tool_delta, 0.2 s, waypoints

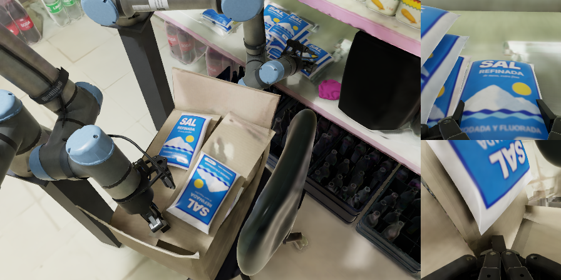R -188 845 299, 30 93 -20, 48 -33 -81, 0. L 283 1133 1084, 55 50 67, 77 0 -63, 74. Camera 1222, -8 84 53, 100 9 0

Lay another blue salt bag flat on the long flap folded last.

R500500500500500500501 L502500493500500500463
